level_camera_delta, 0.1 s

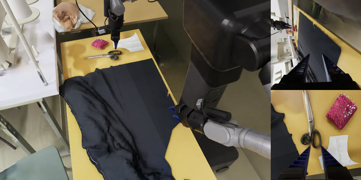R -131 838 1069, -16 99 -2, -6 2 100, 38. L 179 845 564, -45 58 68, 48 80 -35, 47. Camera 904, 0 77 64, 100 0 0

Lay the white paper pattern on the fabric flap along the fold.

R522499506500495503499 L500500500500500500499
